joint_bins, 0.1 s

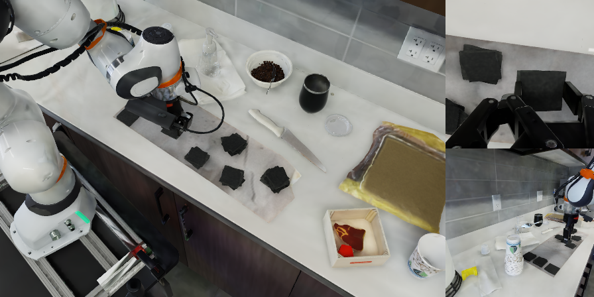R joints -16 -11 12 -164 4 153 -25, 350 -31 80, -1 0 -100, -29 96 0, 49. Camera -50 -661 1043, 39 41 -82, 72 -69 0

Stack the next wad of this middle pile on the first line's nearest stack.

129 128 127 128 128 128 128 26
